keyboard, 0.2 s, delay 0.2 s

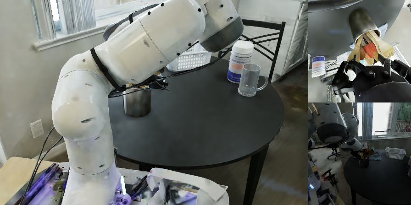R -34 582 1159, -13 63 76, -96 -28 7, 82. Camera 828, 0 55 84, 100 -1 0

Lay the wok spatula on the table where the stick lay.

> d7 r4 w4 k1 e4 j1 z5
